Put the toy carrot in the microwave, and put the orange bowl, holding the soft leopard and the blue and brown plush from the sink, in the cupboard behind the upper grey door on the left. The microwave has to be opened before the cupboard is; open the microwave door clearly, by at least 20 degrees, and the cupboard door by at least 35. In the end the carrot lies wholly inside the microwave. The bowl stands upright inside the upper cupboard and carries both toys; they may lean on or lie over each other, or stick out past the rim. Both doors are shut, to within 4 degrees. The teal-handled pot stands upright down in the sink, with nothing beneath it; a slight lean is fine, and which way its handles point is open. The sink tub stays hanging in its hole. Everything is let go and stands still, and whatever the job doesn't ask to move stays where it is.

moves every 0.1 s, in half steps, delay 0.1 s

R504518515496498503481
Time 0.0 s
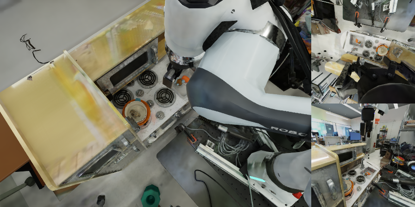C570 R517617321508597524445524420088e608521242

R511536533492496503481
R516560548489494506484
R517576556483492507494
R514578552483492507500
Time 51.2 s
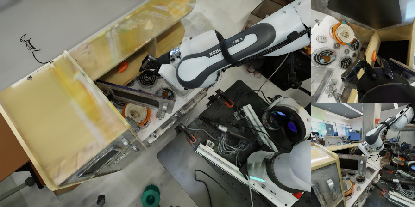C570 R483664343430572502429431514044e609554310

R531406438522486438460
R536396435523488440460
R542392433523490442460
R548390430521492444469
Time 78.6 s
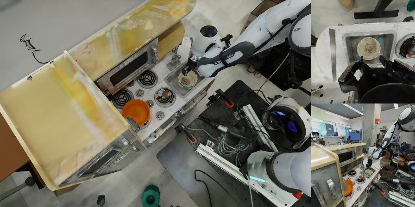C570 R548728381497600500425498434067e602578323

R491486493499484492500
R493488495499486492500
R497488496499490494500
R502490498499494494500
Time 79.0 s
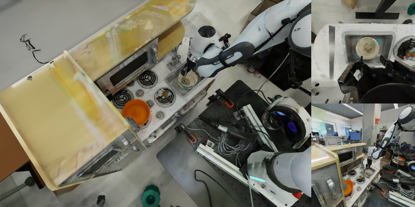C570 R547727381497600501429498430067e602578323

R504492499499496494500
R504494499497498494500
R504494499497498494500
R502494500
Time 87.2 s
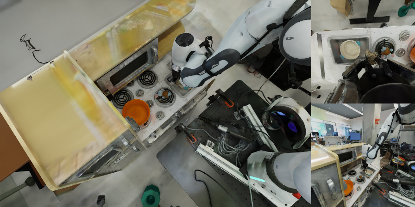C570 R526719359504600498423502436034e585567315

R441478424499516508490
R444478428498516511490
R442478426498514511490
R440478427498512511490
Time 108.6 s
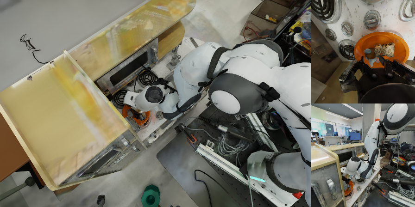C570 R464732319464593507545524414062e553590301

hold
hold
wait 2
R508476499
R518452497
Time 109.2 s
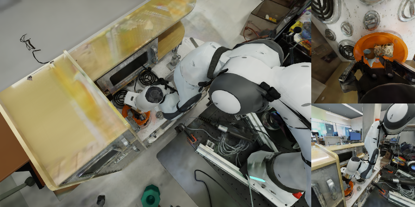C570 R465732318465593507545524414062e553589301

R529420493
R539398492498500498500
R556384483493500495500e572384519
R571380473488500490500
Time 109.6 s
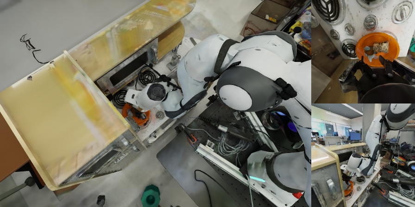C570 R468720318464593507544523413062e558578302

R587384462491490481500
R598386452496482476500
R600394443506470475500
R598400442514462475500
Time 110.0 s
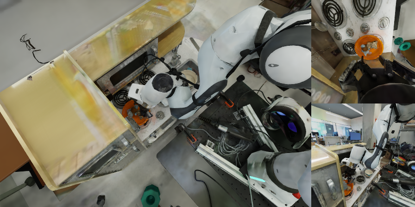C570 R479704313471596502551517416062e571562304

R588410443523460480481
R581414449528460483481
R571422450535462488484
R563426451540462494494
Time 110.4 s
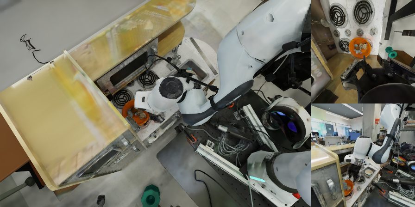C570 R491693303478597507569520430042e578548296

R551436449538468500500
R538444447533474507500
R522456446523482517500
R512468445514488522500
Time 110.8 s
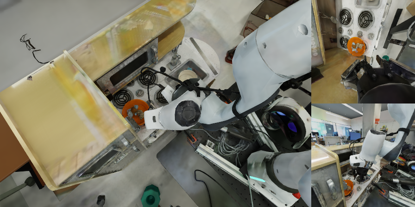C570 R499688295477595519579530446042e579538285

R499482443498496527500
R489492441487500530500
R476494437475508532500
R468496440467512532500
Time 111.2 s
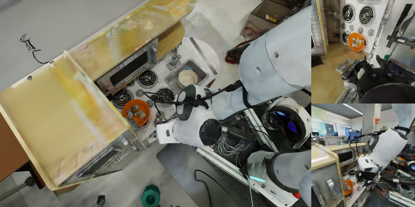C570 R503686286465591520576541450042e580536281

R467498457470512525500
R462498464469514523500
R458498466471516521500
R454496467473516521500
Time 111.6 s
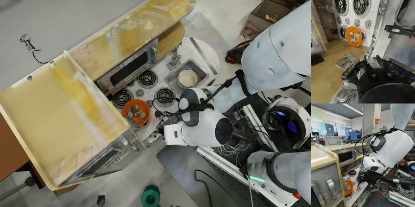C570 R503686279455589509568541440042e585538289

R456496477479512518500
R456492481482512517500e532546572
R455490483482514517500e538548571
R457488483482516517500
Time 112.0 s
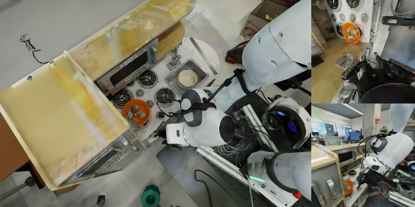C570 R502685275450587504563539433042e589542296

R457488485482516517500
R457486487482516517500
R458486492486512514500e533548557
R459488498492508511500e525540545
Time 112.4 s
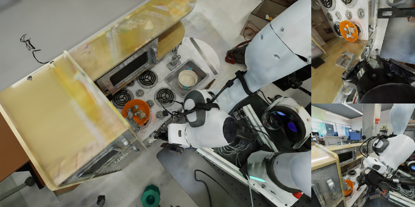C570 R501685272447585501558536427042e593546302

R460488504496506511500
R462488506497504509500
R463488508499502508500
R465488510501502508500
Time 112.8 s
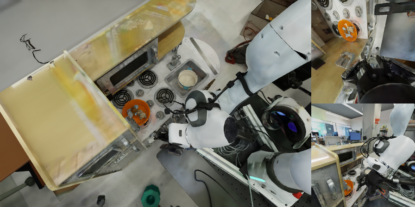C570 R500685271445584499555535424042e596549305

R467490509501502506500
R475492508
R485496506
R492498503
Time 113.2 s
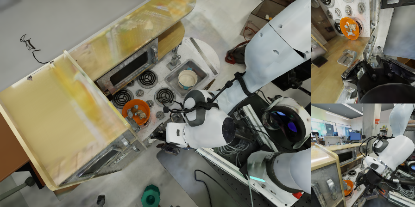C570 R497684272443582500554537424042e596550307

hold
hold
hold
hold
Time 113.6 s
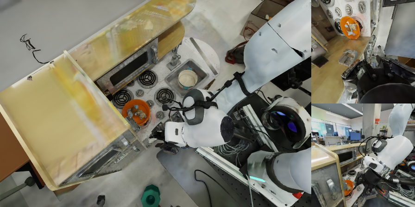C570 R496684272443582500553537424042e596551308

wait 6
R501500496498502500500e500500500
R494498485494512503500e504510510
R481492469485528508500e511524520
R466482453476544514500e520542537
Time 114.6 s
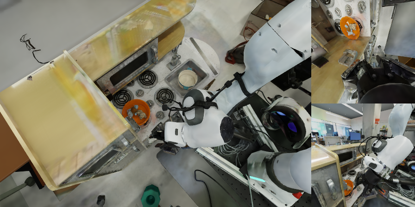C570 R495683272442582501550536421042e597552308

R458468442467558521500e531562552
R454452442462570526500e544578562
R453434449456576531500e553590566
R457418460453578534500e561598565
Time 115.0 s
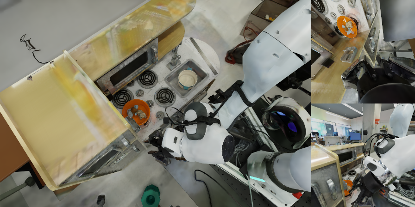C570 R488677264435576510519528406042e600557313

R462406476451576536500e562598561
R470406491455570536500e561594553
R478416501460558531500e556584544
R488436504469542523500e544568534
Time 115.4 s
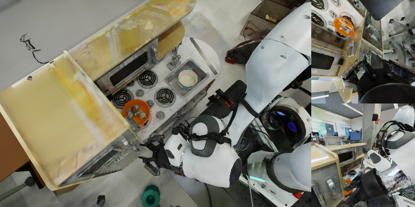C570 R483665261429567519483510402042e605566319

R492460503480526515500e530550524
R496476503487516510500
R496486501491510508500
R496488501493508505500
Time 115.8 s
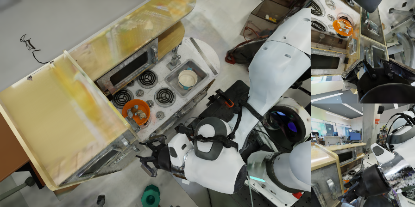C570 R483661262427565521474503403042e609572321

R496488501495508505500
R496488501495506505500
R498490500495506505500
R498494500
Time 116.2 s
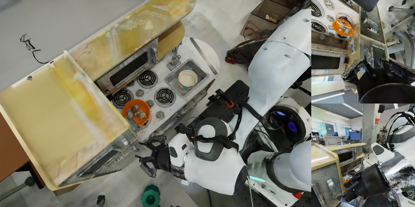C570 R483660262427565522472501404042e609573322

hold
hold
hold
hold
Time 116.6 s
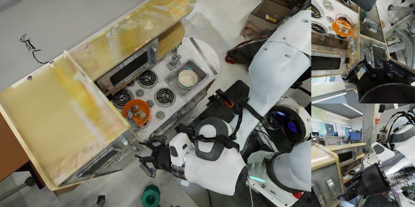C570 R483660262427565522471499404042e610574322

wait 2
R486510504
R473522510
R461534512502502500500
R452544514
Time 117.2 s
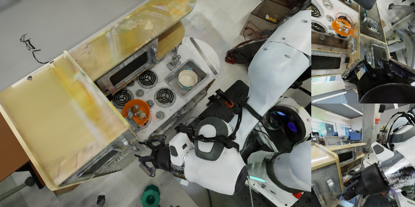C570 R481660263427564523470500405042e608574323

R451542508
R454538505
R460534506e453508497
R465532508e459504496
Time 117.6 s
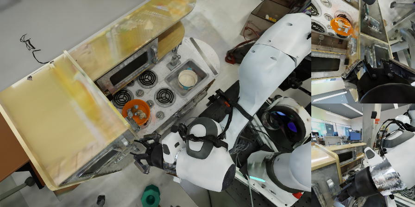C570 R476664265427564524469500405042e604576323

R474526504
R480520501
R486516498
R488516498
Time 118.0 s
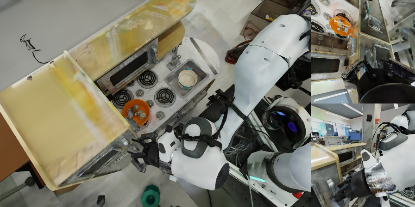C570 R475666265427564525468501405042e601577323

R489516498
R489516498
R489512496498496498460
R491508495498498500460
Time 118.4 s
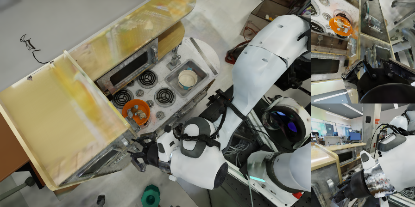C570 R474667265427564524469500405040e600577323

R493502497498498500460
R498500498500498500471
R501498496500498500479
R501498496500498500479
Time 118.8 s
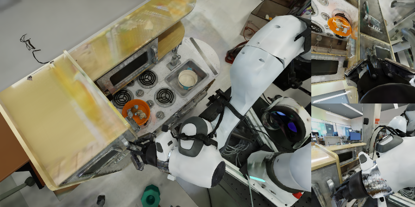C570 R473668266427564524469500405021e599577323

R501498496500498500479
R501498496
R501498496
R501498496
R501498496
R510498484
R520498471500496500490
R528498457
R534498444500492500490
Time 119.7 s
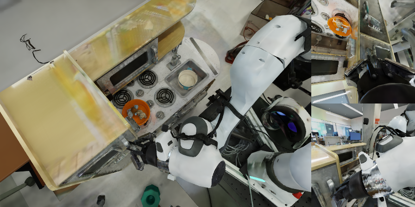C570 R473668265427564523469500405021e599577323

R538498435500492500490
R540498431500492500490e486478490
R538498431502492500490e482478489
R534498434502494500490
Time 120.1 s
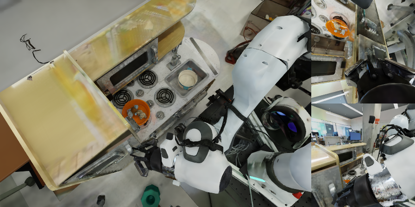C570 R477668259426564520473499404021e599575322

R525496452
R522496458
R518496463504498499490e478480487
R516496471e482478487
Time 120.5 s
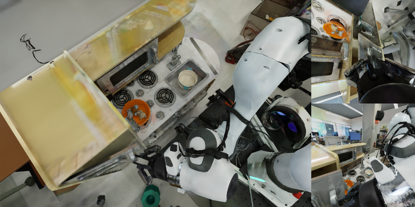C570 R480668253426565518475498403022e597573321

R513496480
R512496486
R511498482506496499527
R513498478504494499527
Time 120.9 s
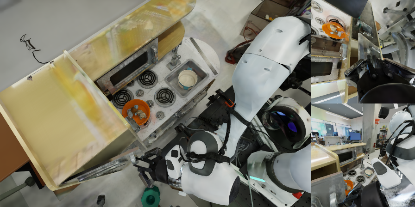C570 R480668251425564517476498403022e595572320

R511498482504494499527
R508500489504494499519
R507500495504492499509e501480492
R507500503504494501500e503478491
